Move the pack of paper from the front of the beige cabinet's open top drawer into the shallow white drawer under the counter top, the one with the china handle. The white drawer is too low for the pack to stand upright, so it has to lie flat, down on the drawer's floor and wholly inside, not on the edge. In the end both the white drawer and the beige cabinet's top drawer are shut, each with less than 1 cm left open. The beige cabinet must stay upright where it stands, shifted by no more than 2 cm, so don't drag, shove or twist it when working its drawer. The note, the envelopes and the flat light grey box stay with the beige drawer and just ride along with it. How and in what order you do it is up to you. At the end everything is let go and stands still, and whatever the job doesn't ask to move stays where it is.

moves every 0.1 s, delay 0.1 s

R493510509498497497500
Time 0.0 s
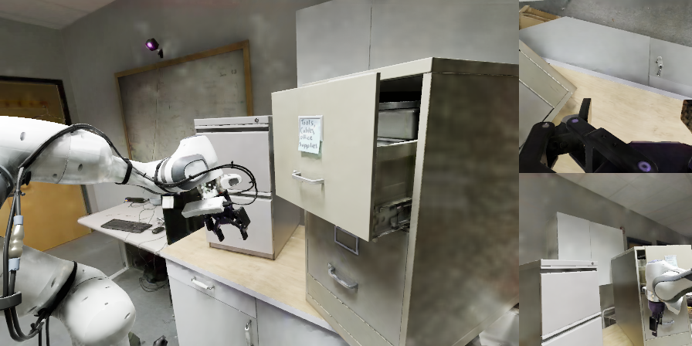C513 R477600434527596505411523539088e383523340

R486519517496494495500
R481528525495491492500
R479532529494490490500
R480534529494490489500
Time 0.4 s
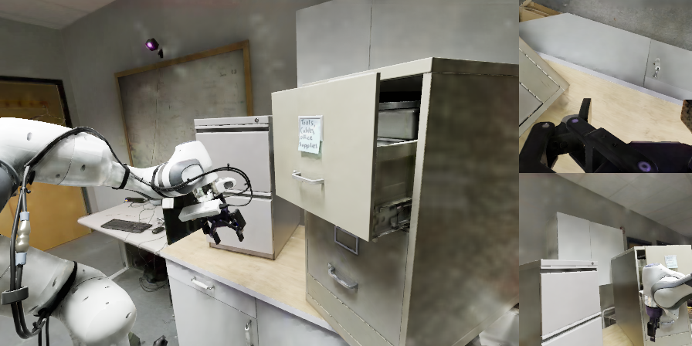C513 R472606440531595504409528531088e384522342

R480533529494490489500
R480532529495490489500
R480532529496490490500
R480532529496490490500
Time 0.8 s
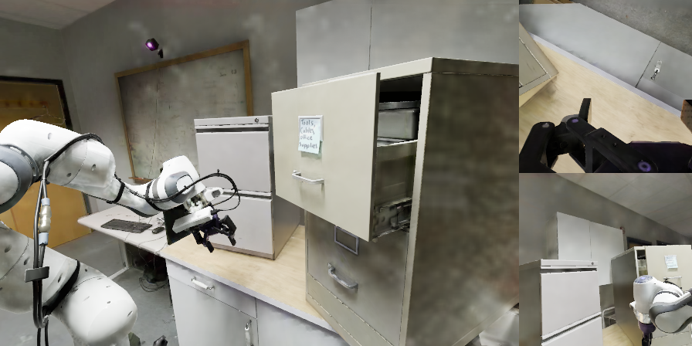C513 R465615447539592502410538521088e385520346

R480532528496490490500
R479532528496490489500
R478532529497490489500
R478533528497490489500
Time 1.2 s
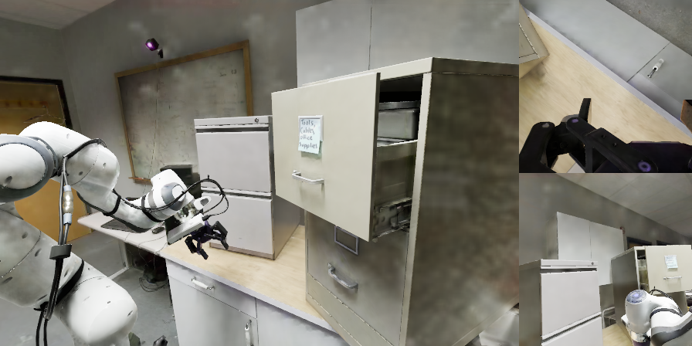C513 R458624455548588503413548509088e387518354

R479533528498490490500
R479533528498491490500
R478533528498491491500
R477533530499490491500
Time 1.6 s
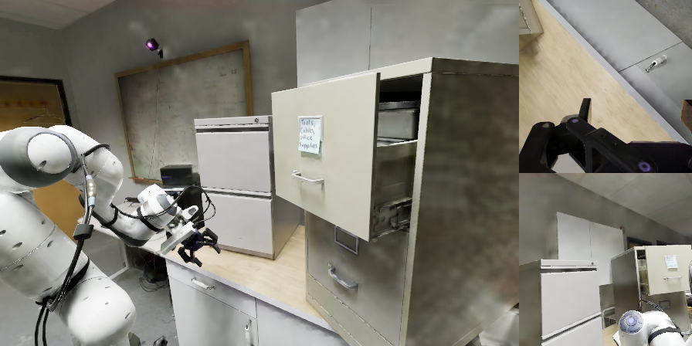C513 R450634462557582505418558498088e389516363

R477532533499490491500
R476533534500490491493
R475533533500490491493
R475533532500491491495
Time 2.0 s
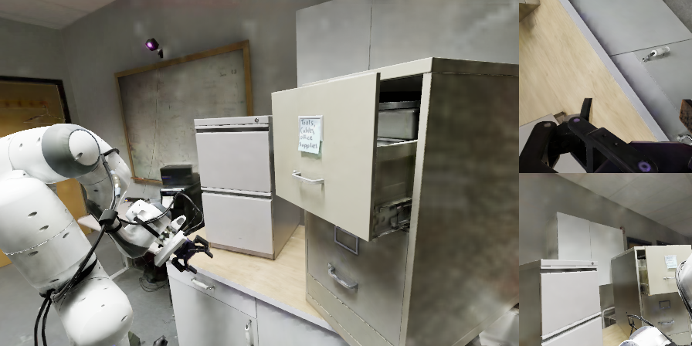C513 R441644470566574513427567486081e394516376

R474533532500491491493
R473534533500491491493
R472534533500491491494
R470535533501491491493
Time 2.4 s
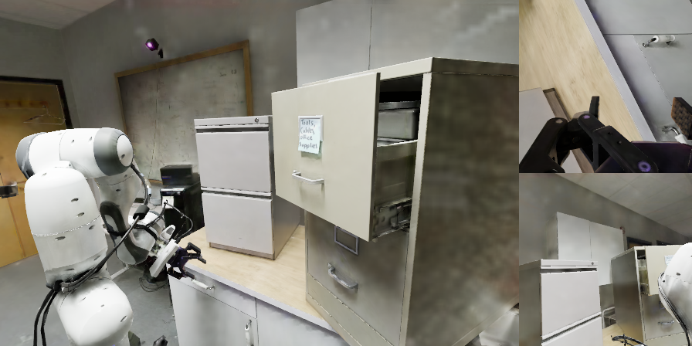C513 R434653477572567520437574478073e404518391

R468536532502491491493
R467537531502491491493
R466537530502490490492
R467538529502490490493
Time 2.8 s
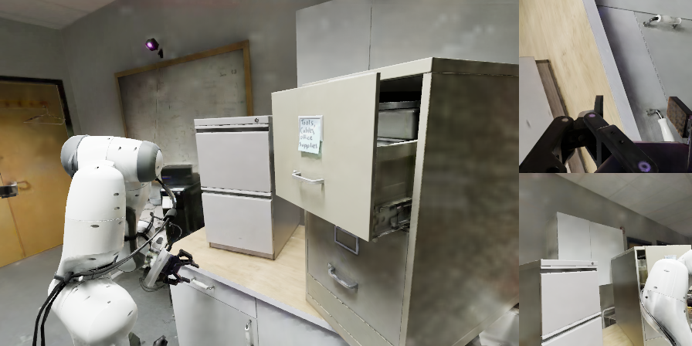C513 R424662484575559529448581472064e412526408

R469538528502490490495
R470538527503490489493
R470537527504490489493
R471535526504491490495
